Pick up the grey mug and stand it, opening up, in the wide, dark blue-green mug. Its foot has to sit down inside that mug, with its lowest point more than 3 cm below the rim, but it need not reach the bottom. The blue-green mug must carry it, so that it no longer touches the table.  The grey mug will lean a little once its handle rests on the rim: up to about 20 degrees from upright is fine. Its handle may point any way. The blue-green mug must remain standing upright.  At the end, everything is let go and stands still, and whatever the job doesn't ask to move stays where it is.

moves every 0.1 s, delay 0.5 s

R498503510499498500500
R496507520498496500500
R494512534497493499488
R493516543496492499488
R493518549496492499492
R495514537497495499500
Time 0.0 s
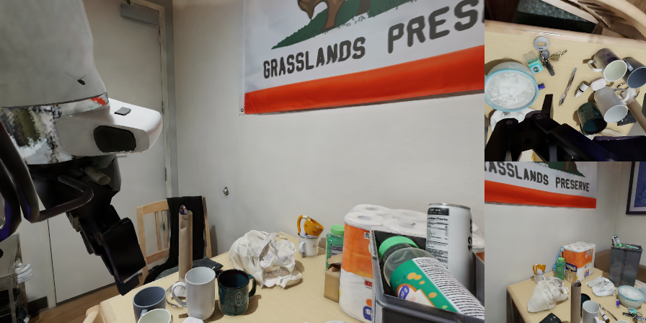C506 R460545320501595533423480561089e346473259

R496515536497495499492
R495515537497495499492
R494518543497493499493
R495514534498495500500
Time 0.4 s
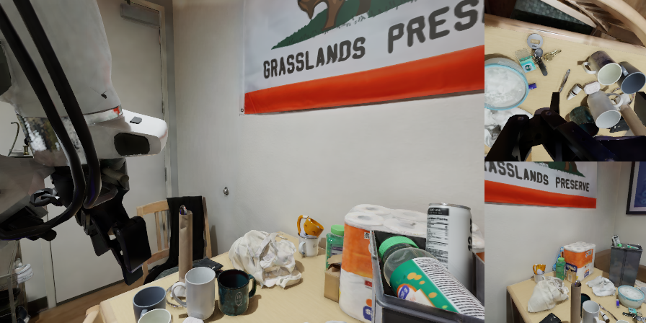C506 R457548328499596529418482555076e349471259

R495516535498495500493
R496517537497495500492
R495519543497494499493
R497515534498495499500
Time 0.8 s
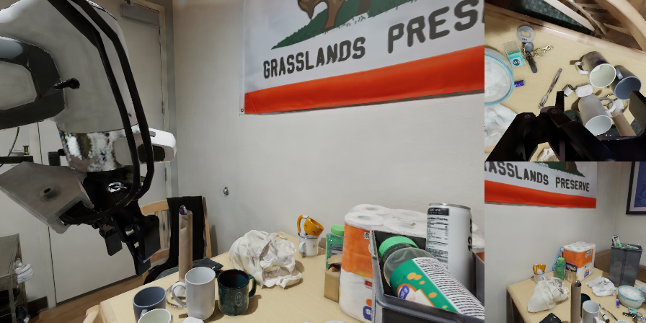C506 R456552339498597525414485549068e355468262

R497517535497495499492
R498517537497495500492
R497519543496494499495
R499514535497495500500
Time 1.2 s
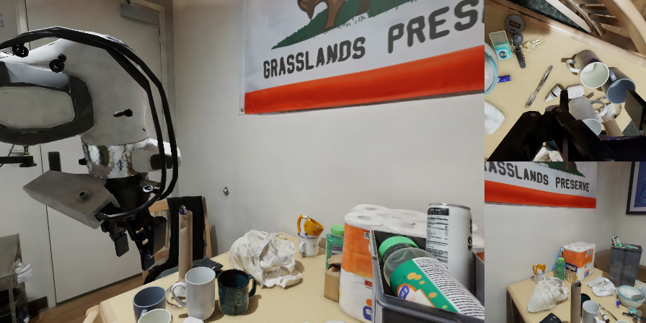C506 R453557348496597522411487543061e361465266

R499518536497495500492
R500520537497494500492
R499523542497493499495
R499518534497495499500
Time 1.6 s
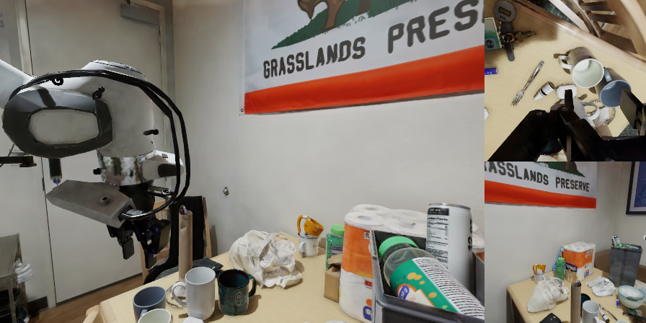C506 R451563358496598519408489537053e367462271

R499521535497494499493
R499523536497493500493
R498526540497492500493
R500521533497494500500
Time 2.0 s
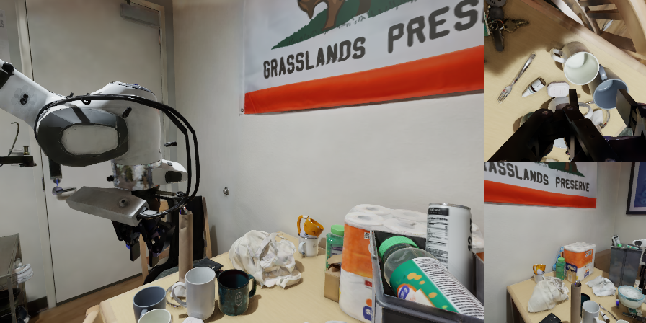C506 R449568367495599515405491531044e374459279

R500525533497493499495
R501528534497492499495
R499532537497491499495
R500525530498492500500
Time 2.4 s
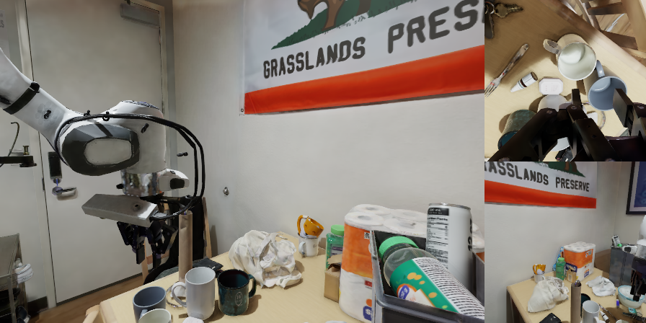C506 R447575376495599511403493525038e379458289

R500528530498492500500
R501530529498492500500
R500531530498491500500
R500529527498492500500
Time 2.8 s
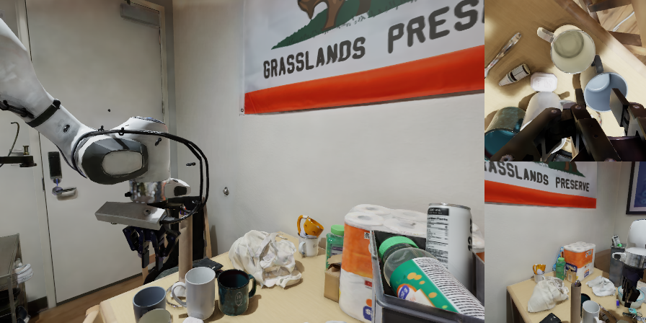C506 R446582385496600507402494518032e384458299

R500527524498494500500
R501523520499495500500
R502519517500496500500
R502515514501497500500
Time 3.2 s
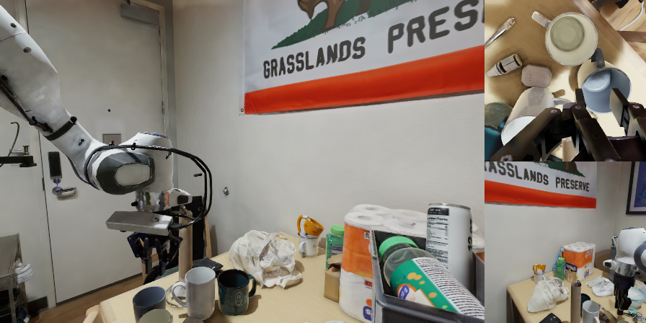C506 R445590392496600503401495512032e389460310

R502512512
R501510511501497500500
R500508510
R500508510
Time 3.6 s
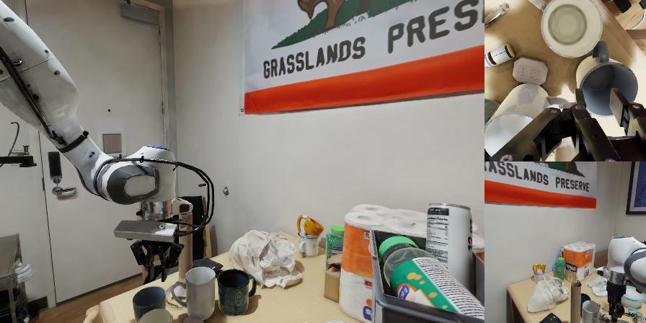C506 R444598397496600500400496506032e392463319

R500508510
R500508509
R501506508
R501504507
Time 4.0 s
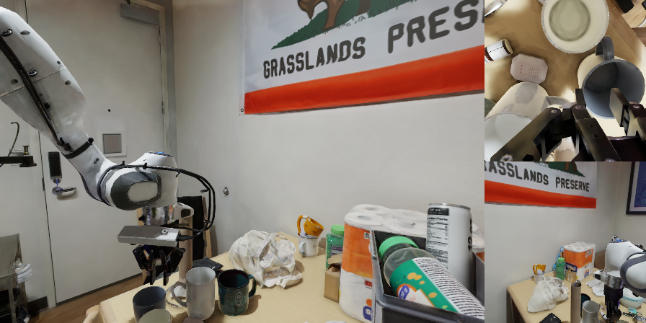C506 R444602399496600499400496505032e394464322

R501502506
R500501506
R500500506
R500500505
